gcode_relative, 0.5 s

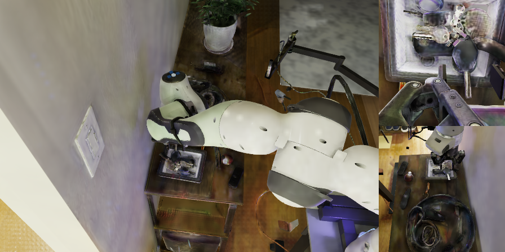R 617 -333 78, 0 3 -100, 100 0 0, 53. Camera 489 334 1046, 7 -62 -78, -99 -12 0

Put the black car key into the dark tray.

G91 G1 X6.7 Y-2.0 Z-26.0 A-1.7 B0.1 C-5.3 S52.6
